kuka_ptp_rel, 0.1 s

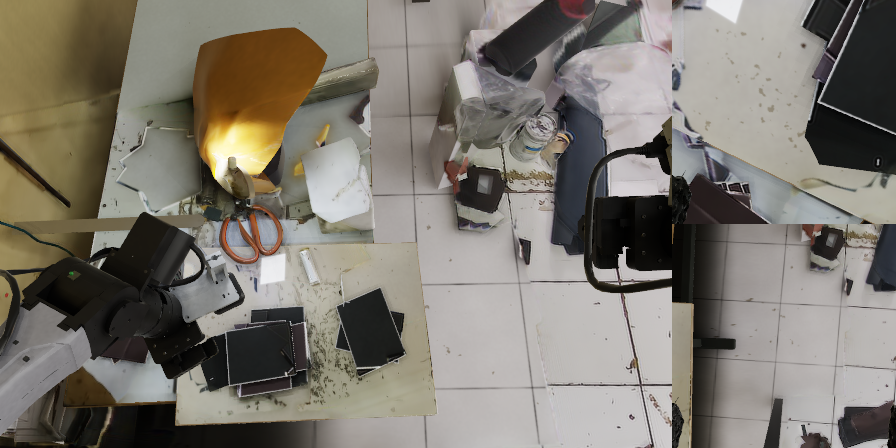R joints -13 77 98 -85 -7 -11, 271 -348 305, 46 3 -89, 1 -100 -2, 94. L joints -29 84 59 -55 4 33, 239 164 96, 12 -14 -98, -89 -46 -4, 94. Camera 74 -30 799, 40 -2 -92, -4 -100 0

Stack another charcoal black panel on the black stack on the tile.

L: PTP_REL {A1 -1.88, A2 0.56, A3 1.18, A4 -0.35, A5 0.05, A6 0.06}
L: GRIP(94.0)
